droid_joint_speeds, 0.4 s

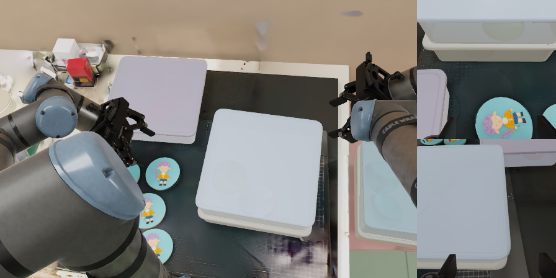R joints -90 -103 -113 -48 131 -81, 534 -204 174, 9 66 -75, 99 -12 1, 87. L joints -56 -105 -111 -85 60 139, 480 248 109, -8 -66 -74, -99 13 -1, 87. Camera 13 -7 987, 49 10 -86, 6 -99 -8

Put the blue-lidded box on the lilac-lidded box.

[0.08, 0.00, -0.56, 0.64, 0.03, 0.12, 0.00, -0.27, 0.06, -0.23, 0.29, -0.15, -0.26, 0.01]
